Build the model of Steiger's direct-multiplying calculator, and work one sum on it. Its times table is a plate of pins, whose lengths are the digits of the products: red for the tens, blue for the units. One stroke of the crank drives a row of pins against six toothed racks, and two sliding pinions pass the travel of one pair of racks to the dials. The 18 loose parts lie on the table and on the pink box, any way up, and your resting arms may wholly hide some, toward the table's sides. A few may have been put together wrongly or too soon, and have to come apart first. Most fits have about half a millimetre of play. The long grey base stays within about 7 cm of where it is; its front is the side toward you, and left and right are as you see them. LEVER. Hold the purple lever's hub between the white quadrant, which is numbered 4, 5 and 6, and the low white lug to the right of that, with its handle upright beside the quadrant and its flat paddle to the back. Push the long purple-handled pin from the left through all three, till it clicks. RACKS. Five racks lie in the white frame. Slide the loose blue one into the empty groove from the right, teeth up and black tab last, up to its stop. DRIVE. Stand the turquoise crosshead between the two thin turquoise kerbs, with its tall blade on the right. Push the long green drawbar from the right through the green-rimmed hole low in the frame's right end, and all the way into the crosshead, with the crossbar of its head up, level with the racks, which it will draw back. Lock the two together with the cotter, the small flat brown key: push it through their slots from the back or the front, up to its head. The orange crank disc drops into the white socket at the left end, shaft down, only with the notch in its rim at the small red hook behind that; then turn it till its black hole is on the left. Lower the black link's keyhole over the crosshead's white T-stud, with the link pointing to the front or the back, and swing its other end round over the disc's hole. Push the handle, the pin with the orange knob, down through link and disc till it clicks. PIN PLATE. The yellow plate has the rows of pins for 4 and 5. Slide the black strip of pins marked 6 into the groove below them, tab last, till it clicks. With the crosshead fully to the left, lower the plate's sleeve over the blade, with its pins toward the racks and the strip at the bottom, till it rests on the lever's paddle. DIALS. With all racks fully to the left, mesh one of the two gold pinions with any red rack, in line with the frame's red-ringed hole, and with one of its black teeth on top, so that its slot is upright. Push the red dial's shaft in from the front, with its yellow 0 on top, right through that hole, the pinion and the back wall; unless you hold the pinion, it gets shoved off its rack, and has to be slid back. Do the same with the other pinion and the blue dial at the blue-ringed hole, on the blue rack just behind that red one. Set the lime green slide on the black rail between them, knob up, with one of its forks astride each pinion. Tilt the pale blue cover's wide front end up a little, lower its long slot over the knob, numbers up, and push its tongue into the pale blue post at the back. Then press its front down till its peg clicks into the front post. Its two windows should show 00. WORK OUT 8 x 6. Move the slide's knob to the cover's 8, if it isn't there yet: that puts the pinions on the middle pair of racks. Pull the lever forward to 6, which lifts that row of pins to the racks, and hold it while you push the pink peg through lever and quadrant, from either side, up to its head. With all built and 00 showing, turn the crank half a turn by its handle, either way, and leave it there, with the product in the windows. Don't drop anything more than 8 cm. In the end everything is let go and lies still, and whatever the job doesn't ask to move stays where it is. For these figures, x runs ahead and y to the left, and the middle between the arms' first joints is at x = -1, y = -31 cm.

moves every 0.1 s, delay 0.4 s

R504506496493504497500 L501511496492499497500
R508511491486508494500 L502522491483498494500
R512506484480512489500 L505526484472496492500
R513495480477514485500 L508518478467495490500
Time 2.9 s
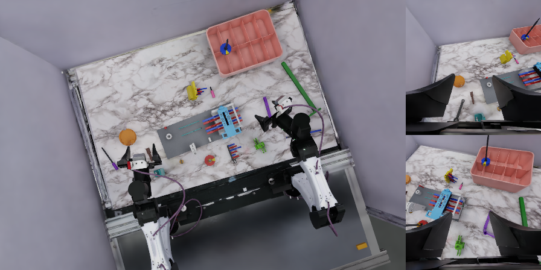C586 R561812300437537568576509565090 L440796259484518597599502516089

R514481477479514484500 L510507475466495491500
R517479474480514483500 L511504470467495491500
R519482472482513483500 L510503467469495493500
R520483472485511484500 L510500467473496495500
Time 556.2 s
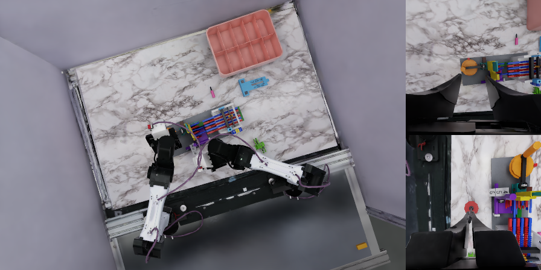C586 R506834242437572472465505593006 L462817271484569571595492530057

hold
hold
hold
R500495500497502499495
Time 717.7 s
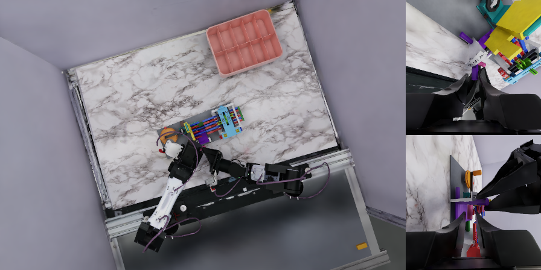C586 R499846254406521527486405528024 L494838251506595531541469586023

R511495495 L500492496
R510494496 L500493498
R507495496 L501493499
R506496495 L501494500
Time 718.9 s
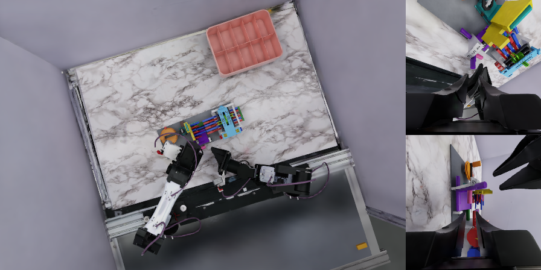C586 R509844255407522530487405529024 L493829250506595531541469586023

R499501495
R499501496
R500501498
hold
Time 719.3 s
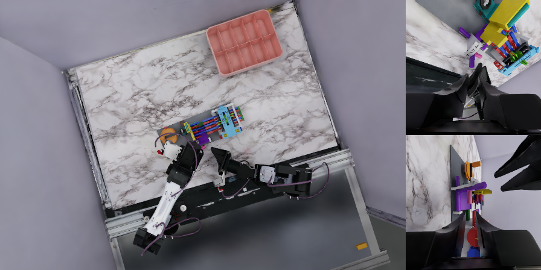C586 R509844254407522529487405529024 L494829250507595532541468585023

hold
hold
hold
R499502499500500495500 L489500504501502505511
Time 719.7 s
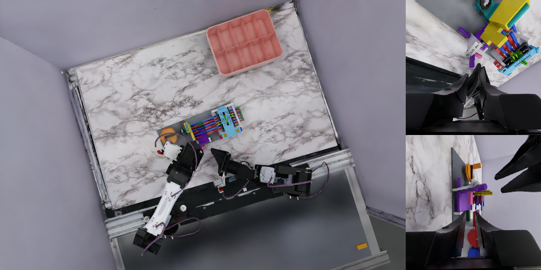C586 R509845253407522529487405529024 L494829250507595532541468585023

R500504499499500490500 L479501508502504511511
R500493499496501488500 L462500517503506519533
R499480501494502487500 L448500524503507527526
R504464508483509490500 L437506530501507531518
R513459514473516490500 L432512530498507534500
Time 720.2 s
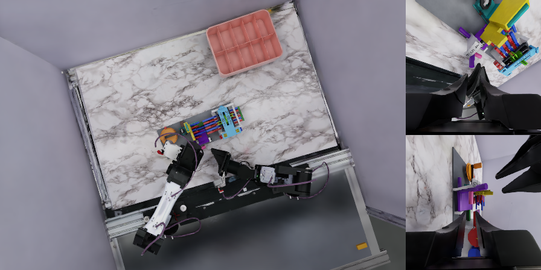C586 R509845253407524528485405529024 L493828250506594532542468585030

R521473521462524492500 L434518524496507532500
R526490526456530492500 L438520519495507529500
R531511526454533490500 L447519515495506524500
R532519523455534490500 L454519515496505521500
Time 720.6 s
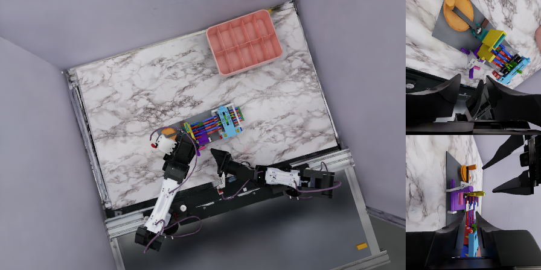C586 R508829253408528528485409539024 L480827259487592537552474581059

R534514519459534493500 L464522513496503516500
R533508516462534496500 L471524511496502511500
R536505513464536497500 L477524506496501508500
R538501511464538498500 L481524501495500506500
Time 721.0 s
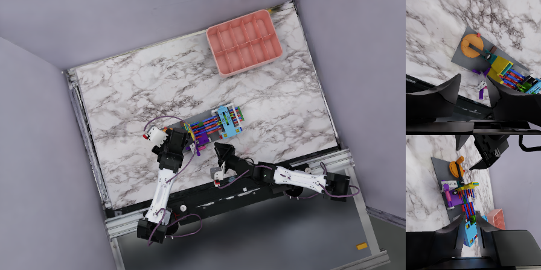C586 R512822260416540537497429570024 L466831263470589535559489580059

R539497509467538499500 L485521498495500505500
R538494507469538499500 L488518497496500504500
R536494505474535499500 L489516497496500504500
R534493504477533499500 L489516496496500504500
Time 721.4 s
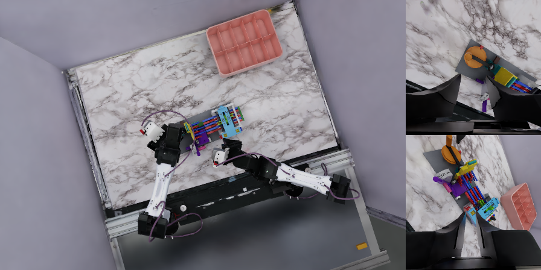C586 R520822265430556544521458588024 L460834267464587534561494579059

R531494504481529498500 L489515496496499504500
R528494504484526498500 L489515496496499504500
R523494504487522498500 L491513496497499503500
R520494504490518498500 L494508498498500502500
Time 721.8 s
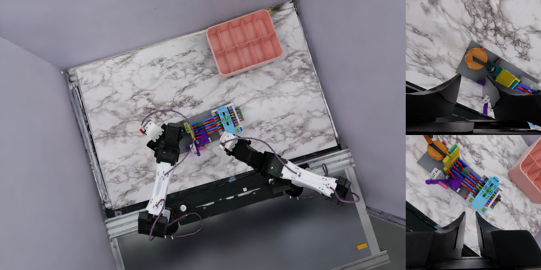C586 R529818267443567547552485584024 L460835267464587534561495579059

R515495505493514498500 L497502500
R511495507496510498500
R508497506498507497500
R506497507500505497500
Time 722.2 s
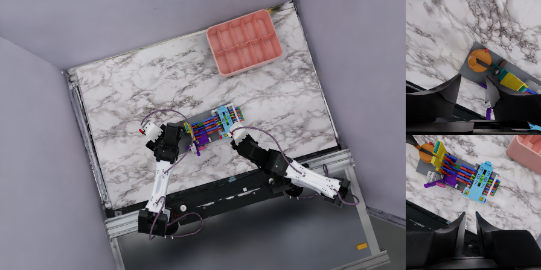C586 R535815267452573548570498572024 L458839266461587531561499579059

R505498506500503497500
R504498507501503497500
R504498507501503497500
R503497507501502497500
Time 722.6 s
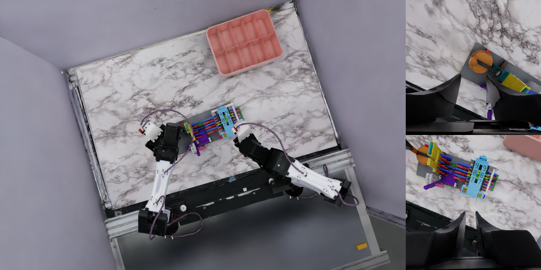C586 R537814267455575548575502566024 L457839266461587531561499579059

R503498506501502497500
R503498505
R502500502
hold
